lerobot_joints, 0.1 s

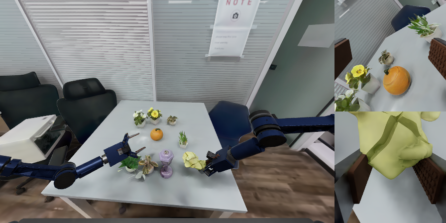R joints -4 22 -129 80 46 25, 326 -180 128, 25 38 -89, 82 -57 -1, 39. L joints 47 29 -113 89 45 -110, 442 138 192, 66 -75 -8, -57 -42 -71, 74. Torso joints 30. Base. Camera 14 -1 668, 83 0 -55, 0 -100 0
{"right_j1.pos": -3.7, "right_j2.pos": 22.0, "right_j3.pos": -129.2, "right_j4.pos": 79.9, "right_j5.pos": 46.2, "right_j6.pos": 25.5, "right_grip.pos": 51, "left_j1.pos": 47.0, "left_j2.pos": 28.7, "left_j3.pos": -112.9, "left_j4.pos": 89.3, "left_j5.pos": 44.5, "left_j6.pos": -110.3, "left_grip.pos": 98, "t1.pos": 30.1, "forward.pos": 0.0, "left.pos": 0.0, "turn_left.pos": 0.0}

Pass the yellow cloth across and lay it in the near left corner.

{"right_j1.pos": 3.3, "right_j2.pos": 23.9, "right_j3.pos": -124.6, "right_j4.pos": 85.4, "right_j5.pos": 48.3, "right_j6.pos": 27.0, "right_grip.pos": 21, "left_j1.pos": 47.0, "left_j2.pos": 28.7, "left_j3.pos": -112.9, "left_j4.pos": 89.3, "left_j5.pos": 44.5, "left_j6.pos": -110.3, "left_grip.pos": 100, "t1.pos": 30.1, "forward.pos": 0.0, "left.pos": 0.0, "turn_left.pos": 0.0}
